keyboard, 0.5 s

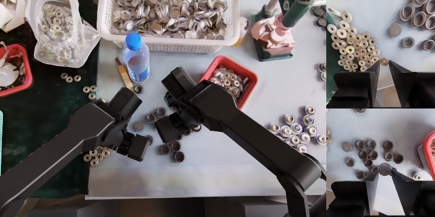R 67 670 160, -9 99 11, 88 3 48, 26. L -126 684 100, 0 100 0, 93 0 -36, 17. Camera 741, 0 96 28, 100 0 0

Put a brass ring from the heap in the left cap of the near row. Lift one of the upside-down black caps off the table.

R> d64 r64 s13 i31 e1 j17 x7 L> d68 f2 s1 x7
